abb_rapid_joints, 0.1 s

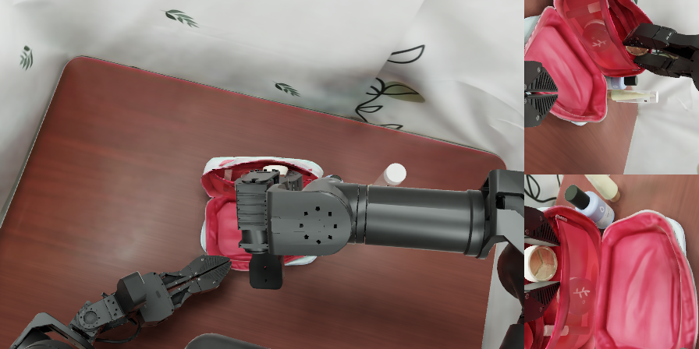R joints -89 -20 102 -115 34 -4 90, 396 44 120, 48 -5 -88, -21 96 -17, 44. L joints 59 23 5 -136 3 -1 -31, 229 100 53, 64 -68 -38, -73 -68 -1, 2. Camera 156 7 1018, 26 7 -96, 25 -97 0
T_ROB_R: MoveAbsJ [-89.5,-20.5,101.7,-114.7,34.2,-3.9,89.8], vmax, fine, tool0;
T_ROB_R: g_MoveTo 44.3;
T_ROB_L: MoveAbsJ [59.0,23.3,4.8,-135.9,3.3,-0.6,-30.7], vmax, fine, tool0;
T_ROB_L: g_MoveTo 2.5;

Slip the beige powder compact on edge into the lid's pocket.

T_ROB_R: MoveAbsJ [-91.4,-19.9,102.7,-110.2,28.8,-7.6,87.1], vmax, fine, tool0;
T_ROB_R: g_MoveTo 29.7;
T_ROB_L: g_MoveTo 1.4;
